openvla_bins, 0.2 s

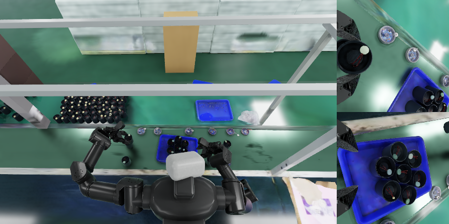R 209 319 1370, -50 31 81, 37 -77 52, 67. L -313 211 1417, 50 25 83, 50 70 -51, 62. Camera 1420, -3 -57 -82

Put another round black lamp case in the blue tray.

147 132 124 128 122 121 185 176 122 131 129 143 150 57
